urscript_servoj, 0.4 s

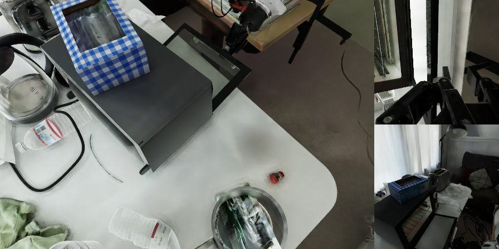R joints 65 17 6 -159 -115 120 84, 270 299 28, 85 12 -52, -51 -9 -85, 29. Camera 685 651 610, -26 -36 -89, -79 62 -2
servoj([1.1277, 0.2987, 0.1021, -2.7771, -2.0072, 2.0956, 1.4737])
rq_move(170)

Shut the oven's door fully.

servoj([1.1288, 0.3248, 0.0969, -2.7641, -2.0217, 2.0868, 1.5072])
rq_move(169)
